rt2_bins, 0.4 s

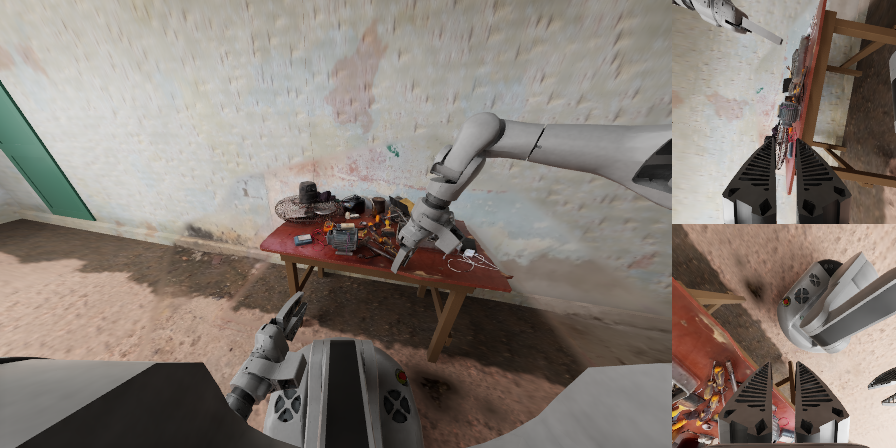R 240 -182 163, 19 17 -97, -67 74 0, 43. L 156 130 91, 95 -31 0, -6 -17 -98, 36. Base. Camera -244 23 561, 89 0 -46, 1 -100 0

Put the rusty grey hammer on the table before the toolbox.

0 128 128 128 128 128 128 163 128 128 128 128 128 128 177 145 128 128
